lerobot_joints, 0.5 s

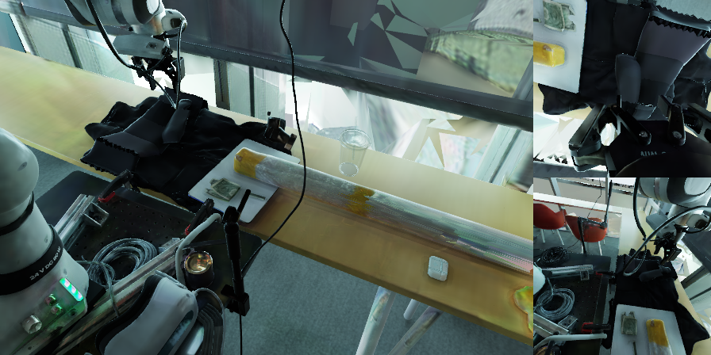R joints 0 19 17 -120 -9 141 9, 569 160 210, 4 -1 -100, -23 97 -2, 69. Camera -152 -544 745, 66 34 -67, 47 -89 0
{"j1.pos": -0.3, "j2.pos": 18.7, "j3.pos": 16.6, "j4.pos": -120.4, "j5.pos": -9.5, "j6.pos": 141.1, "j7.pos": 9.4, "grip.pos": 77}

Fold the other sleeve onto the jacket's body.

{"j1.pos": 3.8, "j2.pos": 6.0, "j3.pos": 16.7, "j4.pos": -130.7, "j5.pos": -11.0, "j6.pos": 148.1, "j7.pos": 22.0, "grip.pos": 100}
